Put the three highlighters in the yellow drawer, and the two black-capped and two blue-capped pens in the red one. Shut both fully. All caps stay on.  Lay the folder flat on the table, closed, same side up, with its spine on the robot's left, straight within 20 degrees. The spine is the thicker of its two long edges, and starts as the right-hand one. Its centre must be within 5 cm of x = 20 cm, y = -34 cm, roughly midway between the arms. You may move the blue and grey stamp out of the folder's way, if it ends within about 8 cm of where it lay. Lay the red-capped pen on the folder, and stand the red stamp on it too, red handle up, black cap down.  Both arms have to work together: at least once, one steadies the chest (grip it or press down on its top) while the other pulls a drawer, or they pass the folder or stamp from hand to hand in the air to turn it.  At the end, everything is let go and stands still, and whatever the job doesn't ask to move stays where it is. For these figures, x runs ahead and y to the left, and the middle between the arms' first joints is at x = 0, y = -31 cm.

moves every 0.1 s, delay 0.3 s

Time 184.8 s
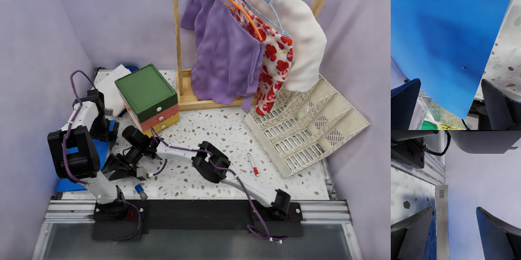C560 R417718318445509417478403504065 L401723355475597496597525501088

R498493502502500503500 L485492498499500507500
R498493503502500504500 L485492498499500507500
R498496502502500503500 L485492498499500507500
R499498502 L485492498499500507500
R499499502 L485492498499500507500
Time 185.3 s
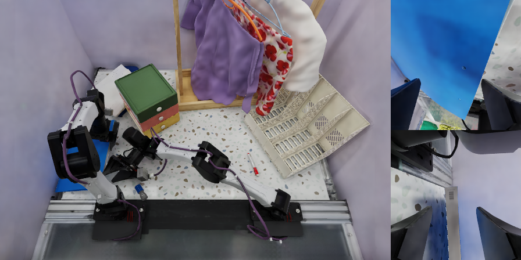C560 R418720317446510416473404507065 L401723355475597496597525501088

R500502501 L485492498499500507500
R500503501 L485492498499500507500
R500503500 L485492498499500507500
L485492498499500507500
L485492498499500507500
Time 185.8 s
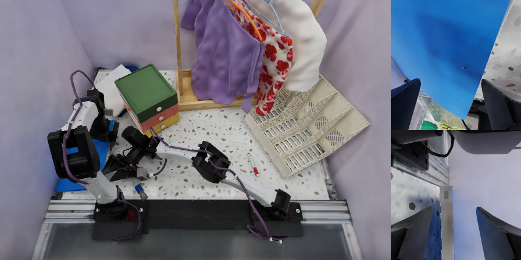C560 R417719317446509416475403505065 L401723355475597496597525501088

L485492498499500507500
L485492498499500507500
R494503500502504499500 L485492498499500507500
R490506500503507499500 L485492498499500507500
R489507501504507499500 L485492498499500507500
R488509499504508498500 L485492498499500507500
R487508498504508498500 L485492498499500507500
R487508499504508498500 L485492498499500507500
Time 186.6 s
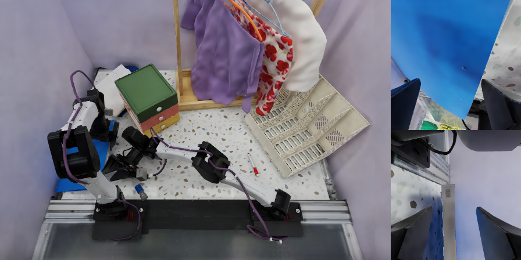C560 R416720318444511418475403505065 L401723355475597496597525501088

R488509499504508497500 L485492498499500507500
R491509500503506497500 L485492498499500507500
R491509500503506497500 L485492498499500507500
R490510500503507497500 L485492498499500507500
R490508500503506498500 L485492498499500507500
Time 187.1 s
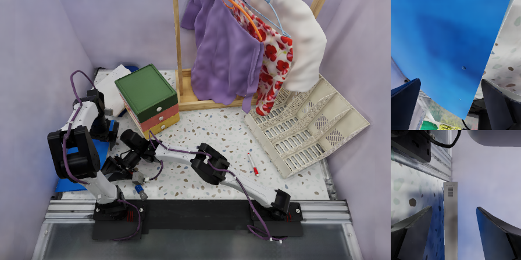C560 R413722318439515422474403502065 L401723355475597496597525501088

R492505499502505499500 L485492498499500507500
R494503499502504499500 L485492498499500507500
R495501500501503500500 L485492498499500507500
R496500500 L485492498499500507500
R496500500 L485492498499500507500
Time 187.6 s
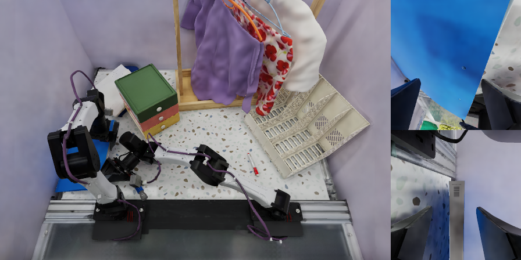C560 R411725318436518425472404501065 L401723355475597496597525501088

R497501499 L485492498499500507500
R498501499 L485492498499500507500
R499501499 L485492498499500507500
R500502499 L485492498499500507500
R501502500 L485492498499500507500
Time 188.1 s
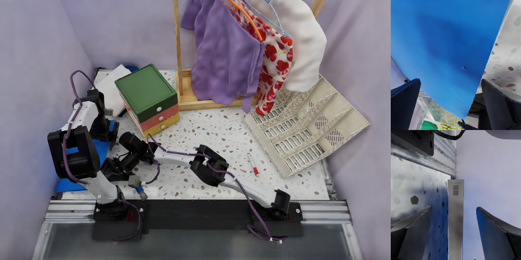C560 R410724318434519427472404500065 L401723355475597496597525501088

R501503500 L485492498499500507500
R501503500 L485492498499500507500
R501502500 L485492498499500507500
R501503500 L485492498499500507500
R501503500 L485492498499500507500
R501502500 L485492498499500507500
L485492498499500507500
L485492498499500507500
L485492498499500507500
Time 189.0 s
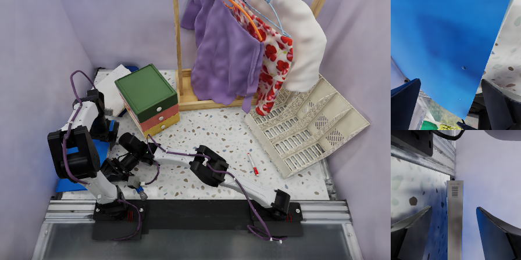C560 R410724318434519427472404500065 L401723355475597496597525501088

R501501500500500499460 L485492498499500507500
R501501500500500499460 L485492498499500507500
R501501500500500499460 L485492498499500507500
R500501500500500500472 L485492498499500507500
R500500500500500500477 L485492498499500507500
R500500500500500500482 L485492498499500507500
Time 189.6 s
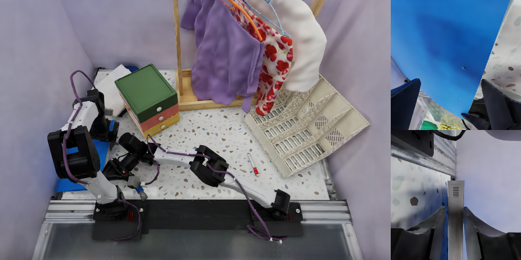C560 R410725318434519427472404501025 L401723355475597496597525501088

R500499500500500500482 L485492498499500507500
R500500500500500500482 L485492498499500507500
L485492498499500507500
L485492498499500507500
L485492498499500507500
L485492498499500507500
L485492498499500507500
L485492498499500507500
L485492498499500507500
L485492498499500507500
L497487500500500503500
L509482503500500500500
L507460503503499501500
L505441504506498502500
L504439500513496502500
L506445492517494502500
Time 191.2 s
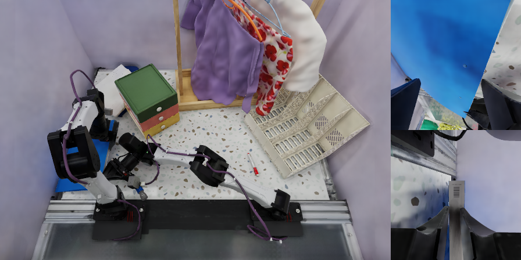C560 R410725318434519427472404501018 L400721355474597495597526501088

L507460486519492502500
L507468487520492502500
L505476487521491502500
L503480490522491502500
L501480493524491502500
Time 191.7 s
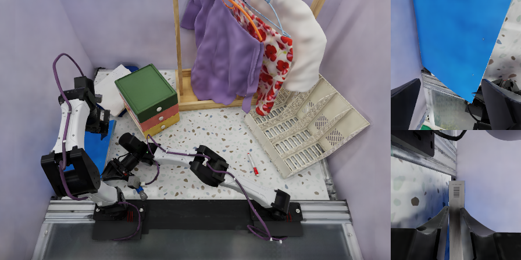C560 R410725318434519427472404501018 L398698355464592514593534510088

L500478496525492502500
L499478497526492502500
L499477498526493503500
L499477498527493503500
L499477499527494503500
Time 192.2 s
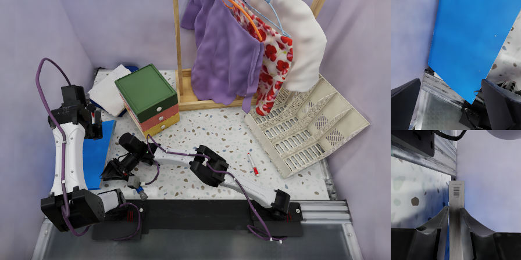C560 R410725318434519427472404501018 L396686347454582534588537529088

L498476500528494503500
L498475501528494503500
L498474502528494503500
L498473502528495504500
L498473502528495504500
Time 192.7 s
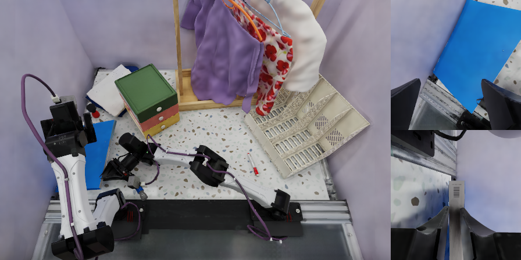C560 R410725318434519427472404501018 L394675340442563551580535548088

L498472502528496504500
L498470502529496504500
L498469502529496505500
L498469503528497505500
L499471504526498505500
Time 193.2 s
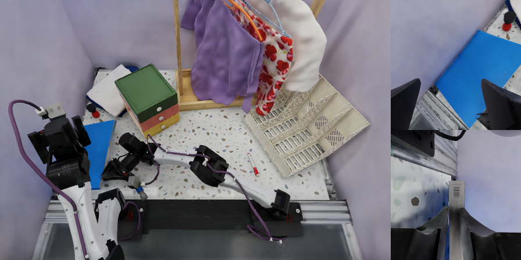C560 R410725318434519427472404501018 L392664333431539561571525565088

L499473506524499504500
L500475507522501503500
L501479509518502502500
L502483511515503501500
L505489515511506500500
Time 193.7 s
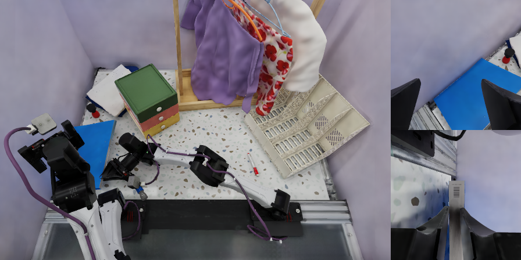C560 R410725318434519427472404501018 L390655327422515561563512577088

L505493517508507499500
L505496518507508499500
L505497518506508499500
L506498519505508499500
L508497520505509498500
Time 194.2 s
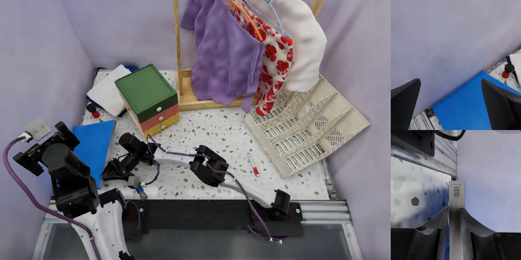C560 R410725318434519427472404501018 L389650324419506558558506581087

L507498518504508498500
L505499514503506499500
L502501510501504499500
L502502507499503499500
L501501503
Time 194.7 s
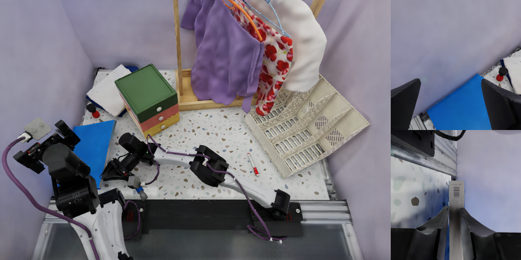C560 R410725318434519427472404501018 L390649326420503561561502580088

hold
L500499498
L500499497
L500499496
L499499496
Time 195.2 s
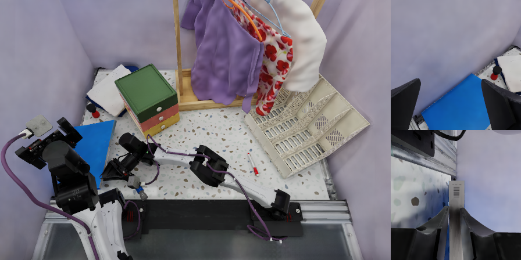C560 R410725318434519427472404501018 L390650329423504564564501577088

L500499496
L500499497
L500499497
L500499497
L500498497
L500498498
L501497499
L501498499
hold
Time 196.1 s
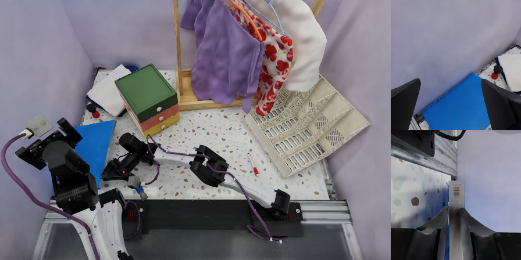C560 R410725318434519427472404501018 L390650329423505564564501577087

hold
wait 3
R505486502
R511472504
R518451497498500498490
R522426490495500496490
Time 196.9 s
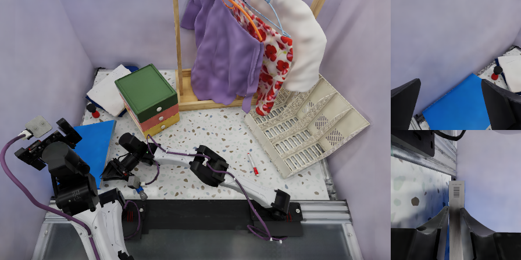C560 R410725318434519427472404501018 L390650328423504563564501577087

R517428490495500497490
R516418486493501497490
R515414479492501498490
R512427480495500500490
R512417474493500500490
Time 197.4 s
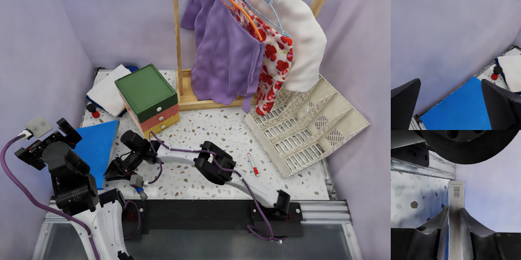C560 R416717315435521427464407505018 L390650328423504564564501577087

R507432482497500503490
R511424479496501503490
R508431486498501505490
R511422473496505506490
R507431478498504508490
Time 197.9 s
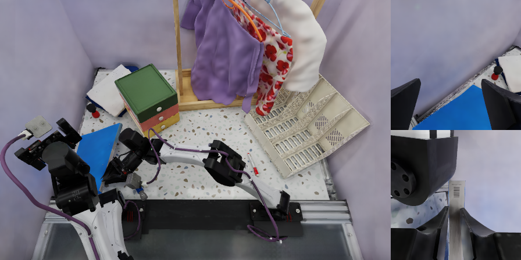C560 R420703308437520425454412516018 L390650328423504563563501577087

R508422468497507509490
R503429478498506510490
R508428477497513512490
R512425477496519513490
R510430485498517514490
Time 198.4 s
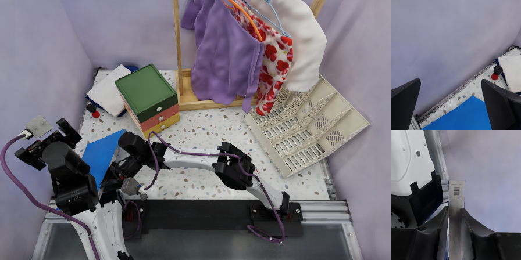C560 R424693298435519426448418525018 L390650328423504563563501577087

R511428489496520514490
R511431497496524516490
R516438502497529515490
R517434506496532515490
R517436506496532514490
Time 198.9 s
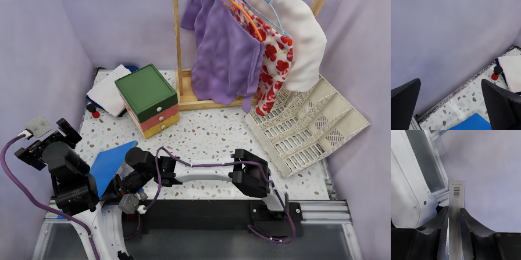C560 R429686287426517435448423538018 L390650328423504563563501577087

R518440506497532513490
R519444511498533511490
R522447515499533509490
R524449523500534507490
R527451531500534505490
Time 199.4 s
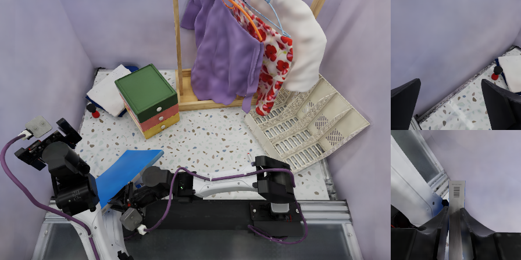C560 R436682284409517462463425555018 L390650328423504563563501577087

R528453541501535504490
R530454547501535504490
R531458550501534503490
R531460551501534502490
R531460551501533502490
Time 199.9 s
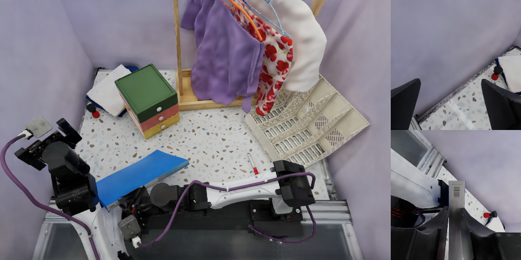C560 R444678288403524493478428566018 L390650328423504563563501577087

R531459551501533502490
R530455552501533503490
R531453554501533504490
R532455556501533504490
R534460559501534503490
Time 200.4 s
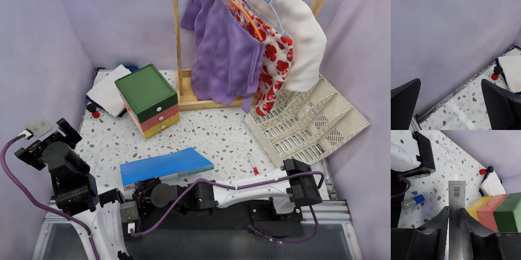C560 R454681302411537526491430571018 L390650328423504563563501577087

R535465559501534502490
R535470557502534501490
R534477556503534499490
R533484555503534497490
R525487542504526497490
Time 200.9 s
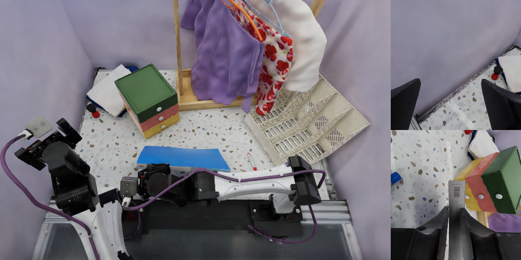C560 R463677317426543552512432572018 L390650328423504563563501577087

R527488541504526497490
R529487542505526497490
R524482536505522499490
R528484542506525498490
R531487543506526496490
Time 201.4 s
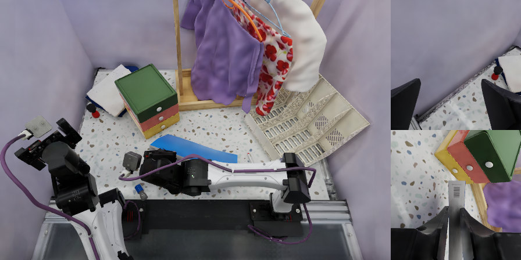C560 R471679331448549570528432568018 L390650328423504563563501577087

R526485536507522497490
R530488540507524496490
R533490541507525495490
R528486535508522496490
R531489539508524495490
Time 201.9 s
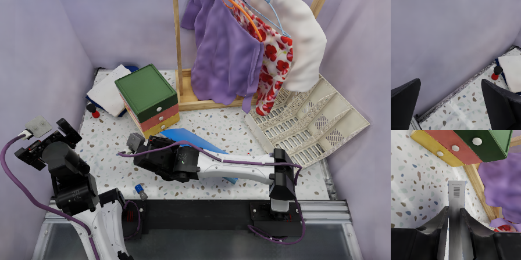C560 R477682343468552579540432561018 L390650328423504563563501577087

R535493539508525494490
R530489533508521495490
R533494535509523494490
R535497535509524493490
R529493530510521494490
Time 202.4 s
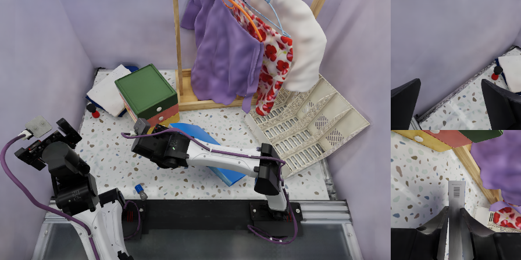C560 R484686355490554584551431551018 L390650328423504563563501577087

R530500530510521494490
R531505528510521493490
R526510523510520494490
R522517519510518494490
R515519512509514494490
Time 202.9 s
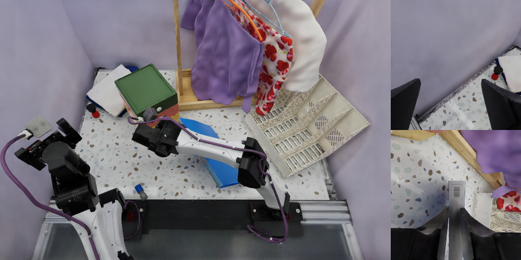C560 R490695364511554583560429538018 L390650328423504563563501577087

R508522505506510496490
R497524502504507499490
R490526500503505501490
R484526498502503503490
R482528497501503506490
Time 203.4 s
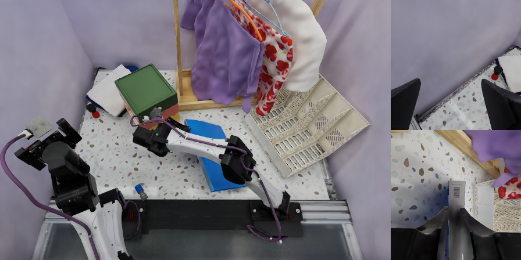C560 R495705369529547583559422523018 L390650328423504563563501577087

R484523497501503508490
R485522498500503510490
R486520499500503511490
R485520499500504512490
R485521499499504512490
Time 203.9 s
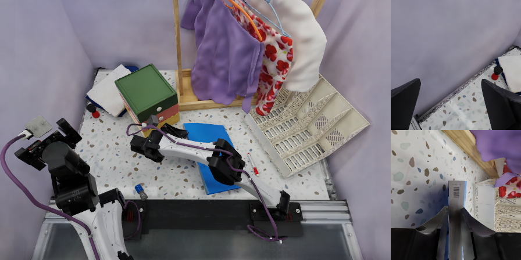C560 R492713368533541585552417519019 L390650328423504563563501577087

R486519499499503512490
R487517499499503512490
R487516499499503512490
R486518498499503512490
R485520498499503512490
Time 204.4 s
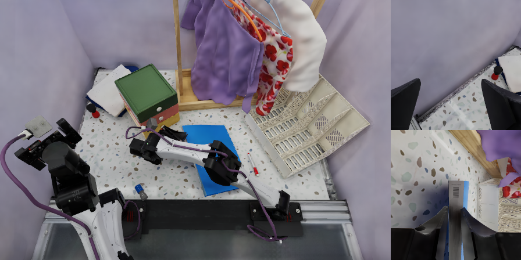C560 R491717368534540585552417519020 L390650328423504563563501577087

R485519498499503513490
R486516499499503513490
R487513500499503513490
R488512500499504513490
R487512500499504513490
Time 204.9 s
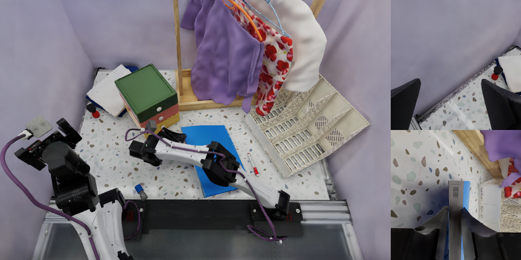C560 R490719368534540585551416519020 L390650328423504563563501577087

R488512500499503513490
R488510500499503514490
R489509500499503513490
R491507500499503511490
R493503501501502509490
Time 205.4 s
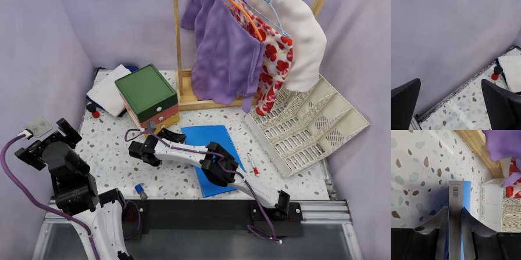C560 R489720367534540585552417519020 L390650328423504563563501577087

R494500502502501506490
R496497503503501504490
R498495504504500502490
R499495503504500501490
R499494503503500500490
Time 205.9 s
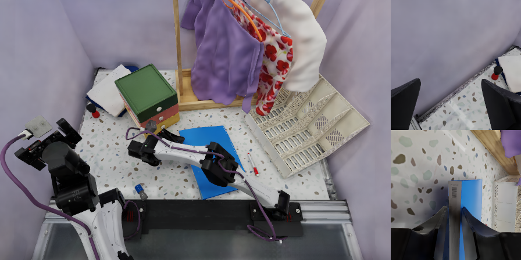C560 R487724366532547582560423521022 L390650328423504563563501577087

R501494502503500499490
R502494502503500498490
R502494502502500498490
R503494502502500498490
R503494502502500498490
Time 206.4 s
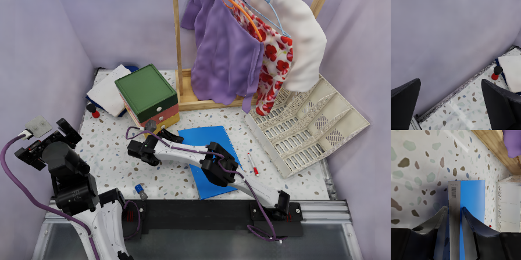C560 R486724366531547582562424520022 L390650328423504563563501577087

R502494502502500498490
R502494502502500498490
R502495502
R503496501501499497490
R503498500501499496490
R503498500500499496490
R503498500500499496490
R504499500500499496490
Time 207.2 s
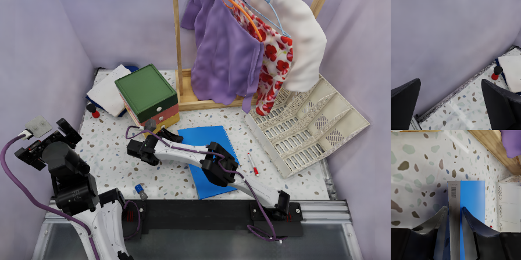C560 R486723367531546583564425518022 L390650328423504563563501577087

R503499500500499497490
R503505500499500497490
R504511501499501498490
R503517500499502499490
R503522500498503499490
